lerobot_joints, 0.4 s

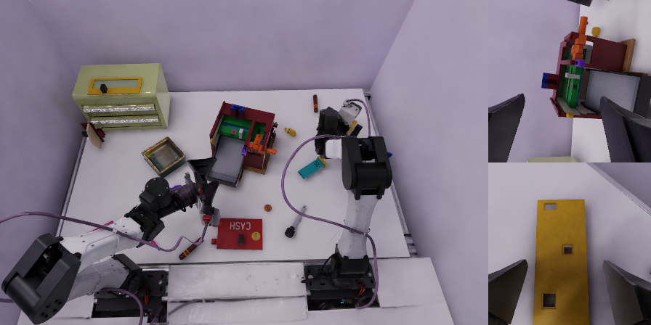R joints 0 123 66 27 40 19, 516 -405 42, 67 -64 -38, -69 -73 1, 86. L joints -38 67 19 41 24 76, 265 53 191, 46 -88 -10, -30 -5 -95, 86. Camera -156 -6 958, 51 -3 -86, -4 -100 1
{"right_j1.pos": -0.1, "right_j2.pos": 122.7, "right_j3.pos": 66.1, "right_j4.pos": 26.7, "right_j5.pos": 39.8, "right_j6.pos": 19.2, "right_grip.pos": 99, "left_j1.pos": -37.8, "left_j2.pos": 66.7, "left_j3.pos": 19.0, "left_j4.pos": 41.5, "left_j5.pos": 24.4, "left_j6.pos": 75.6, "left_grip.pos": 99}

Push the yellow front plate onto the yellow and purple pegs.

{"right_j1.pos": -1.6, "right_j2.pos": 126.7, "right_j3.pos": 69.2, "right_j4.pos": 28.3, "right_j5.pos": 37.2, "right_j6.pos": 18.5, "right_grip.pos": 99, "left_j1.pos": -37.8, "left_j2.pos": 66.7, "left_j3.pos": 19.0, "left_j4.pos": 41.5, "left_j5.pos": 24.4, "left_j6.pos": 75.6, "left_grip.pos": 100}
